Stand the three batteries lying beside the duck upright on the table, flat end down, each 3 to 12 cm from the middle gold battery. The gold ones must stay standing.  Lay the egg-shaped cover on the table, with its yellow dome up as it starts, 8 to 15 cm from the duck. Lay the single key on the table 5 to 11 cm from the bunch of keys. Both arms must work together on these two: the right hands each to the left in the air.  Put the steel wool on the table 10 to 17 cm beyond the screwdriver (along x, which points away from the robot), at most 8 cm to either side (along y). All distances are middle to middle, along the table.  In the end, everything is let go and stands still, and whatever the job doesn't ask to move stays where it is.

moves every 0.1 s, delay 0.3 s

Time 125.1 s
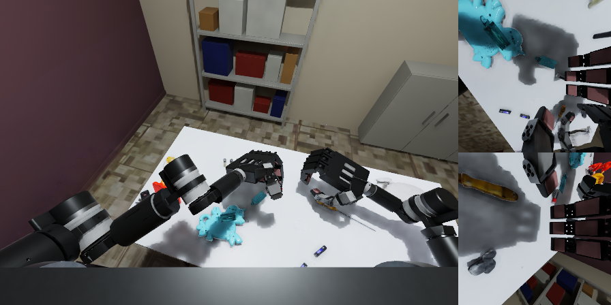C550 R574668349409533473474505596036e653645246 L536654334597519484504424435076e415635289 E500550

R465504506500495500500 L444500501502493507500
R479502504500497500500 L445499500502494507500
R491502502 L444500500503494507500
R498500500 L444500501503493507500
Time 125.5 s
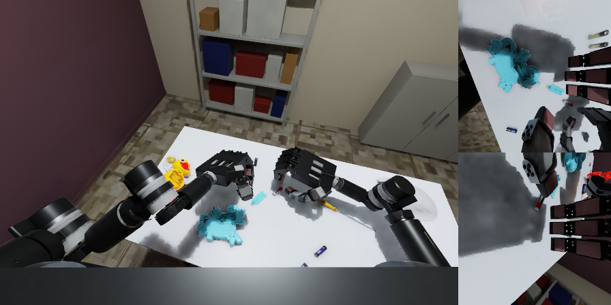C550 R552671353413533463463504593036e641648258 L511653334595530495519428433076e401639287 E500550

L455508500502495505500
L467515500501497504500
L482510500500498503500
L496502500e499504494
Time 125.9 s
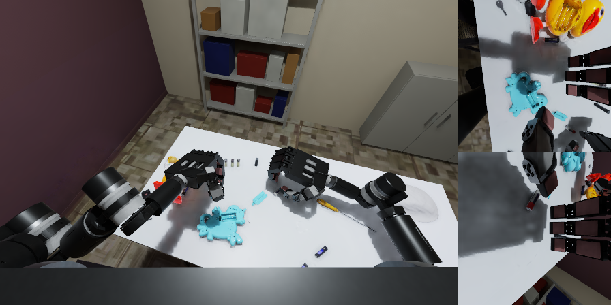C551 R548671351413533462462504592036e637648258 L486654332592540504532433433076e389641284 E500550

Le501504494
hold
hold
hold
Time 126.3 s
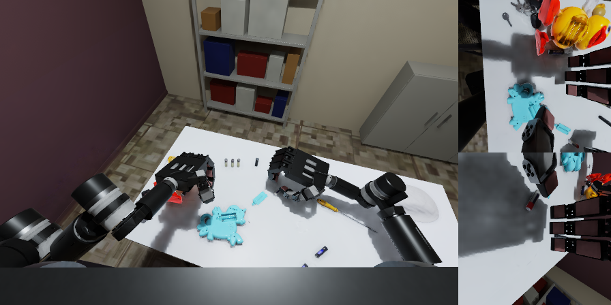C551 R548671351413533462462504592036e637648258 L480657332590543507536435433076e384643282 E500550

R503509500
R505517500
R504518501
R503518501
R501513500
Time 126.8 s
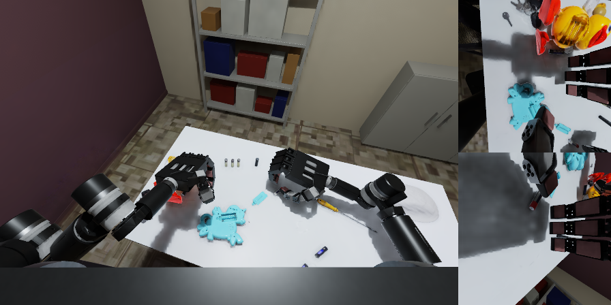C551 R549674351413533462462504592036e637648258 L480657332590543507536434434076e384643281 E500550

R500508501
R500504501
hold
hold
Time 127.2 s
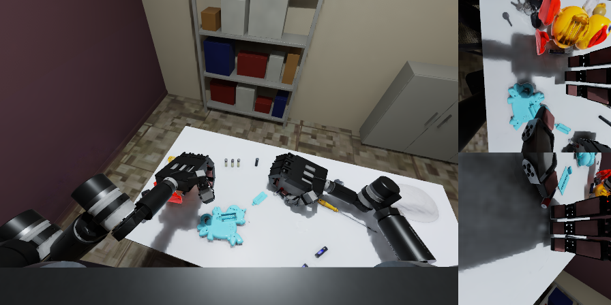C551 R550681351413533462462504592036e635648259 L480657332590543507536435433076e384643281 E500550

hold
R500501500499499500479
R500501500499499500479
hold
